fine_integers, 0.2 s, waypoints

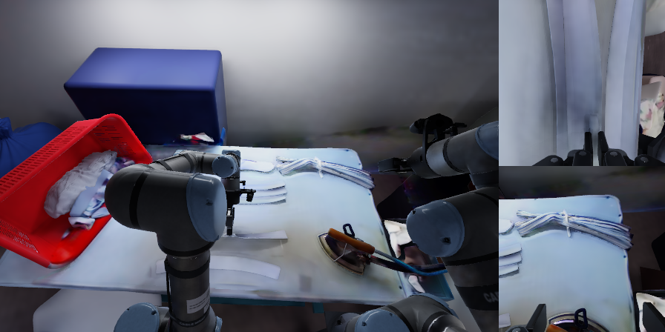R 373 -376 424, 48 -1 -88, -1 -100 0, 88. L 338 112 48, -74 0 -67, -67 -1 74, 8. Camera -47 31 953, 62 1 -78, 3 -100 1
37341,-37559,42395,30415,-226,7799,8759,33842,11182,4846,17353,-17222,-7674,839

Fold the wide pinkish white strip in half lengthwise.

37342,-37561,42398,30414,-226,7800,8760,35074,11278,4383,17122,-17017,-7861,0
